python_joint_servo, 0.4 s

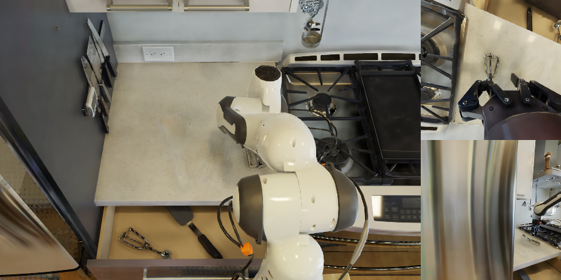R joints 40 0 -41 -131 4 134 -19, 525 -1 107, 3 5 -100, -26 96 4, 57. Camera -224 158 1245, 56 -2 -83, -4 -100 0
arm.servo_j([0.702, -0.002, -0.719, -2.282, 0.065, 2.332, -0.334])
arm.gripper.move(0.057)

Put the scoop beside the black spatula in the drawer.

arm.servo_j([0.670, 0.154, -0.721, -2.133, 0.140, 2.271, -0.394])
